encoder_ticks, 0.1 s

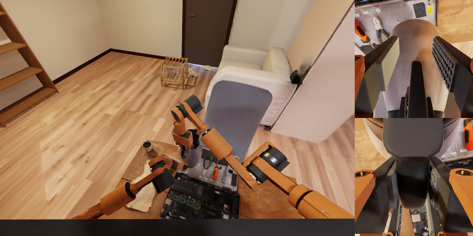R joints 154 -107 -128 -54 14 108 68, 508 -41 248, 21 -13 -97, -50 -87 1, 21. L joints -98 -102 154 -96 16 85 147, 459 -14 196, 45 -26 -85, 50 86 0, 37. Torso joints 120. Base. Camera 55 1 928, 71 0 -70, 0 -100 0
3795,836,595,1438,2211,3280,2826,21,930,883,3803,952,2226,3011,3721,37,120,0,0,2048

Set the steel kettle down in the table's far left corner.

3795,835,595,1438,2211,3280,2826,0,923,878,3799,964,2221,3006,3722,38,120,0,0,2048
